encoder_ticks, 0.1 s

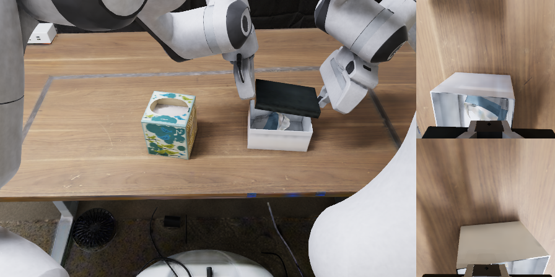R joints -4 22 -9 -127 37 130 101, 498 -312 109, -9 44 -89, -98 10 15, 0. L joints -25 34 -8 -105 -22 136 -56, 521 -131 132, -18 -28 -94, 98 -10 -16, 0. Camera -127 -16 695, 66 0 -76, -2 -100 -2
2002,2303,1944,608,2472,3527,3198,0,1760,2431,1960,854,1793,3597,1410,0

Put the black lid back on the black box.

2002,2264,1955,553,2506,3549,3161,0,1759,2401,1942,790,1765,3656,1425,0
